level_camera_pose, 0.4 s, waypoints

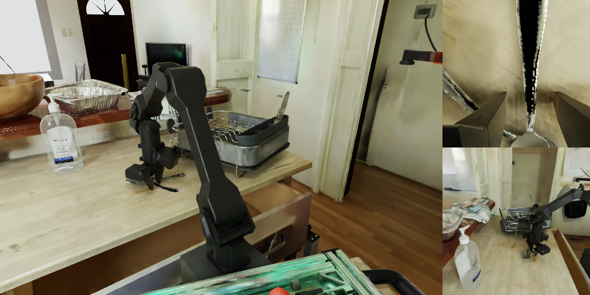R -206 439 753, 0 100 0, -37 0 -93, 37. Camera 451, 0 39 92, 100 0 0
R448610438500600500463500407037

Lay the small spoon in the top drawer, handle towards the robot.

R448610438499600500463499407000
